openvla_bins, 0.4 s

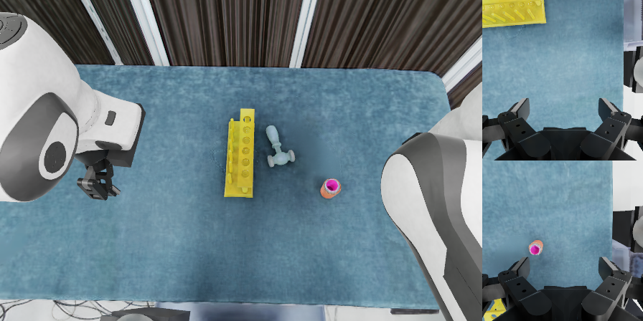R 282 56 564, 2 40 92, -12 91 -40, 85. L -222 14 592, 3 40 92, -12 91 -40, 85. Camera 859, -1 -39 -92

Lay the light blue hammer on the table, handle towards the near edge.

128 128 128 128 128 128 255 155 118 145 126 136 152 150
